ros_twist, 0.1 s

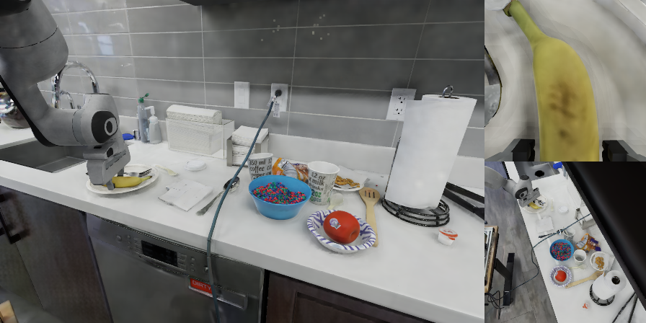R 432 415 19, 0 0 -100, -76 -65 0, 51. Camera 137 -371 400, 72 58 -38, 64 -77 1

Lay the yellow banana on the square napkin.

twist: {linear: {x: 0.000, y: -0.002, z: 0.003}, angular: {x: 0.01, y: -0.01, z: -0.03}}
gripper: {position: 0.045}
